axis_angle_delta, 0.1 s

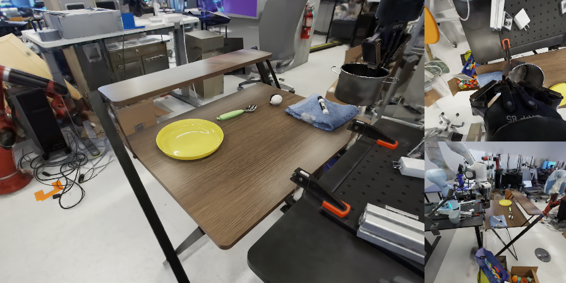R 371 -163 182, 2 -1 -100, 19 98 0, 4. Camera 211 464 376, 63 -51 -58, -65 -76 -3

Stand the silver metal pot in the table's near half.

position: 5.1 6.6 -1.2; rotation: 0.35 0.60 -0.72 1.6; gripper: 0.0
